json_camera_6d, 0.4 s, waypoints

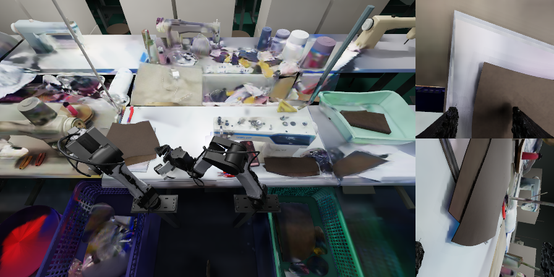R -243 84 912, -82 -22 53, -27 -66 -70, 94. L -552 122 912, -20 53 83, -7 -85 53, 44. Camera 860, 0 -55 -84
{"right": {"position": [-0.243, 0.084, 0.912], "rotation": [-0.504, 0.719, -0.478, -0.274, -0.658, -0.701], "gripper": 0.094}, "left": {"position": [-0.552, 0.122, 0.912], "rotation": [-0.978, -0.050, -0.201, -0.065, -0.848, 0.526], "gripper": 0.044}}

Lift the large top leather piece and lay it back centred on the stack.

{"right": {"position": [-0.253, 0.095, 0.912], "rotation": [-0.467, 0.744, -0.478, -0.294, -0.640, -0.709], "gripper": 0.094}, "left": {"position": [-0.550, 0.132, 0.924], "rotation": [-0.982, -0.060, -0.178, -0.048, -0.837, 0.544], "gripper": 0.045}}
